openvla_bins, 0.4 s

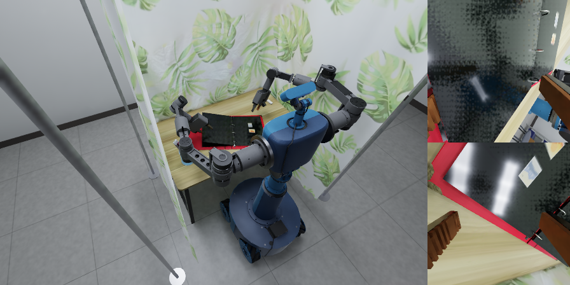R 306 -243 1585, -31 76 57, -65 27 -71, 68. L -43 -82 1469, 67 40 63, 74 -44 -50, 68. Camera 1166, 0 -63 -78

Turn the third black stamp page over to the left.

145 134 133 127 122 112 255 125 138 140 130 127 127 255
